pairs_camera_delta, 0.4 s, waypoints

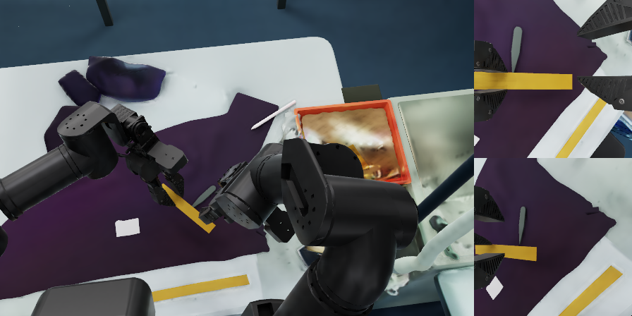R -52 102 1110, -31 16 94, -61 72 -32, 43. L -151 91 1191, 28 60 75, -63 71 -33, 23. Camera 1212, 0 -42 -91

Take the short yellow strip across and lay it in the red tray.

R: position x=+0 y=+0 z=+0 grip=+1 | L: position x=+19 y=-31 z=-20 rotation rx=+0.0 ry=+0.5 rz=-0.8 grip=-11
